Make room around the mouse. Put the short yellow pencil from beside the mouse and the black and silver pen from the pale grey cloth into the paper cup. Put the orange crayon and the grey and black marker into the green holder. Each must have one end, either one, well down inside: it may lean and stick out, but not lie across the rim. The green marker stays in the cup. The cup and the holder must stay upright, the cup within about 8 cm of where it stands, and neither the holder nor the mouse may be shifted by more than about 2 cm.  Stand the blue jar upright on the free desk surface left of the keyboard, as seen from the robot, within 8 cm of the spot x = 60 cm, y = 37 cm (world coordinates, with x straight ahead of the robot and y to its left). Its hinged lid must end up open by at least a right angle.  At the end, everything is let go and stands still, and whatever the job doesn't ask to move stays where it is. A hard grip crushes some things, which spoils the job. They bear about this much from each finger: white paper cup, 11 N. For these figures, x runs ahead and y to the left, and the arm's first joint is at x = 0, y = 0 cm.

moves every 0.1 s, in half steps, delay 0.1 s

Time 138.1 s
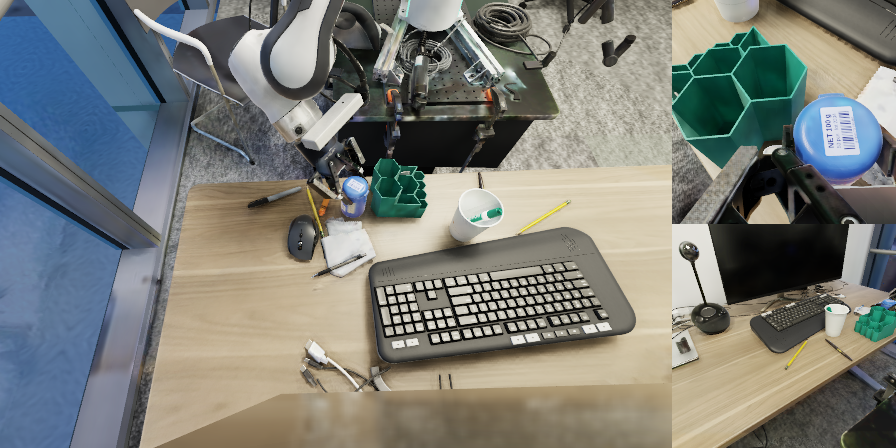C564 R511646338560569459442501418058e535516423

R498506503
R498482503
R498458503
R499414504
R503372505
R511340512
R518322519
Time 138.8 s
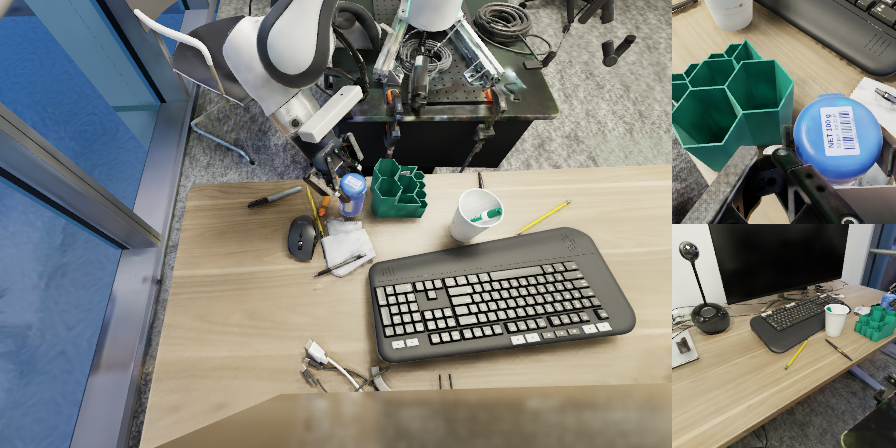C564 R509638336558569457442498418058e536512426

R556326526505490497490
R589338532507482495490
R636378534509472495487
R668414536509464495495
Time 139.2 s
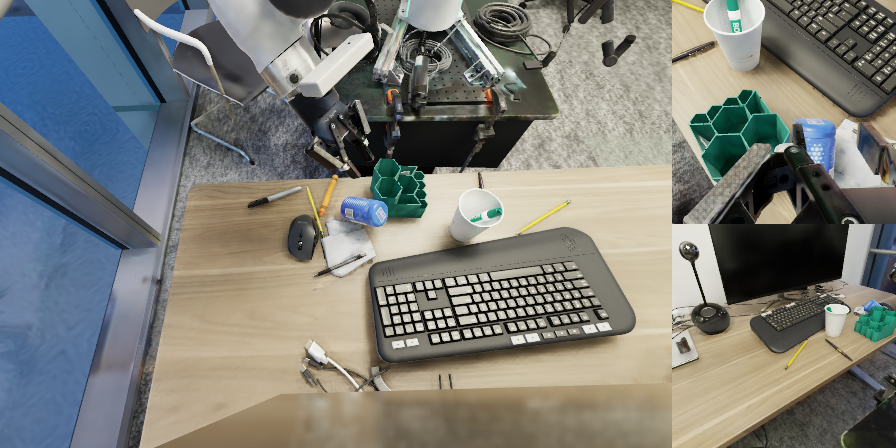C564 R514614335560569459447496416042e541500433

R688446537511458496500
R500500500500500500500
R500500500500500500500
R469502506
